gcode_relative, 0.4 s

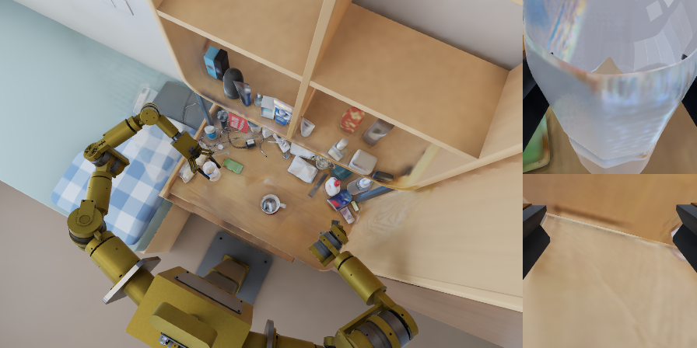R 384 -330 232, 5 -18 -98, 96 27 0, 67. L 420 258 144, -20 -76 -62, -97 25 1, 57. Camera 255 -60 1500, 19 9 -98, 45 -89 1

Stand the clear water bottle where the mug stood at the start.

T1 G91 G1 X0.0 Y0.0 Z0.0 A0.0 B0.0 C0.0 S68.8
T2 G91 G1 X52.5 Y-86.4 Z1.9 A-0.8 B0.0 C9.0 S51.5
